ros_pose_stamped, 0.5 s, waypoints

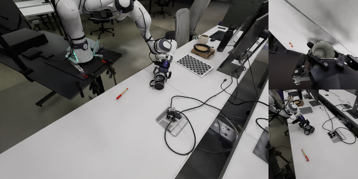R 590 181 32, 5 -78 -62, 94 25 -23, 83. Camera 741 -531 681, -32 60 -73, 88 48 0
pose: {position: {x: 0.5901, y: 0.1811, z: 0.0325}, orientation: {x: 0.510, y: 0.742, z: -0.341, w: 0.270}}
gripper: {position: 0.0833}

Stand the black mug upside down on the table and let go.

pose: {position: {x: 0.5887, y: 0.1833, z: 0.0324}, orientation: {x: 0.510, y: 0.743, z: -0.341, w: 0.269}}
gripper: {position: 0.0872}
